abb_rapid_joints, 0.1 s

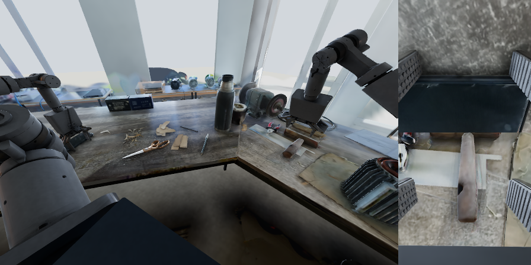R joints -1 83 54 -60 37 110 68, 669 -118 137, 47 -18 -86, -36 -93 0, 81. L joints -6 -34 15 -102 -104 83 86, 225 815 3, 0 -1 -100, -97 -25 0, 80. Torso joints 103. Base. Head 29 35. Camera 48 27 460, 72 39 -58, 48 -88 0
T_ROB_R: MoveAbsJ [-0.7,83.4,53.5,-60.1,36.5,109.5,68.1], vmax, fine, tool0;
T_ROB_R: g_MoveTo 80.6;
T_ROB_L: MoveAbsJ [-5.6,-33.7,15.4,-101.7,-104.0,83.0,85.8], vmax, fine, tool0;
T_ROB_L: g_MoveTo 79.6;
Set_torso [103.1];
Set_base [0.0,0.0,0.0];
Set_head [28.8,35.5];

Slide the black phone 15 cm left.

T_ROB_L: MoveAbsJ [-5.8,-33.9,15.9,-99.8,-104.0,83.3,89.6], vmax, fine, tool0;
T_ROB_L: g_MoveTo 80.4;
Set_head [28.7,35.4];
